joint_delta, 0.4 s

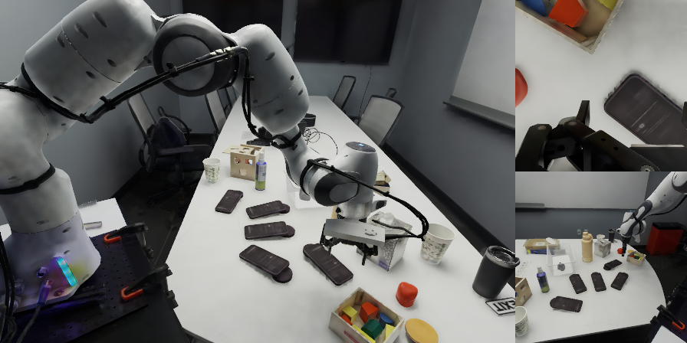R joints -30 54 8 -92 -14 150 -50, 639 -263 101, 6 -3 -100, -58 81 -6, 88. Camera 83 -608 653, 52 74 -43, 83 -56 3

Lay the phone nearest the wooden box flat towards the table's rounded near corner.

R461506559473445546315501
